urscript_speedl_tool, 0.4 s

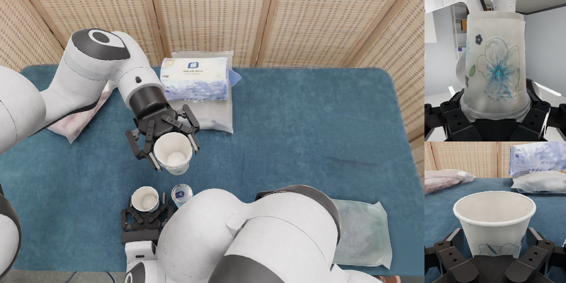R -179 836 155, -8 26 96, 100 0 8, 85. L -61 509 171, 47 -6 -88, 88 1 47, 70. Camera 862, 1 93 37, 100 -1 0

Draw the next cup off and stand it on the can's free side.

speedl(in_tool([0.000, 0.001, -0.094, 0.00, 0.00, 0.00]), a=5) # right
rq_move(0) # right
speedl(in_tool([0.000, 0.000, -0.001, 0.00, 0.00, 0.00]), a=5) # left
rq_move(46) # left
